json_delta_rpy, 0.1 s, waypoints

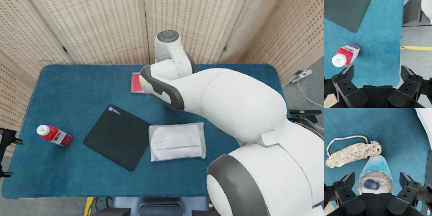R 629 -6 125, 1 -1 -100, -88 48 -1, 80. L 269 460 298, 0 0 -100, -100 -1 0, 85. Camera 209 5 860, 40 1 -92, 3 -100 0

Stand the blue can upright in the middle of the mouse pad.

{"right": {"position": {"x": 2.2, "y": 0.7, "z": -0.2}, "rotation": {"roll": -0.2, "pitch": -0.1, "yaw": -0.7}, "grip": 0.48}, "left": {"position": {"x": 0.0, "y": -0.1, "z": 0.0}, "rotation": {"roll": -0.3, "pitch": -0.1, "yaw": -0.2}}}
